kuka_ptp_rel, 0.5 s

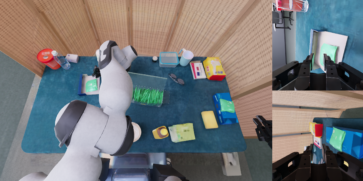R joints -29 5 -32 -141 93 122 -95, 395 -622 205, 89 11 -44, -43 -5 -90, 20. L joints -40 55 38 -87 18 106 -81, 620 297 86, -24 78 -58, 19 -55 -81, 22. Camera 242 -10 829, 37 3 -93, 10 -99 1

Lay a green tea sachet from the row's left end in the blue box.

R: GRIP(20.0)
L: PTP_REL {A1 -1.95, A2 -4.09, A3 1.50, A4 4.69, A5 0.76, A6 -8.26, A7 3.16}
L: GRIP(22.4)
